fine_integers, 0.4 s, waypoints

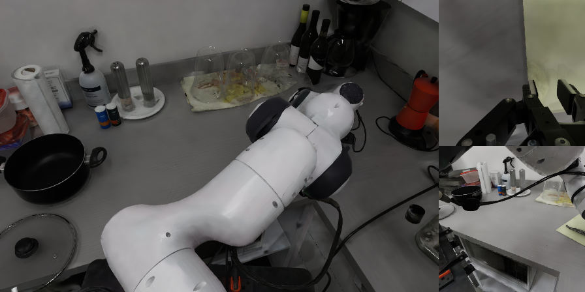R 735 -450 41, 52 -5 -85, 18 98 5, 30. Camera -176 -84 874, 69 2 -73, 3 -100 0
73486,-45021,4137,2566,25783,-42,2958

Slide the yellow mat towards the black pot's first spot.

74955,-46087,2937,2469,25115,-175,2979
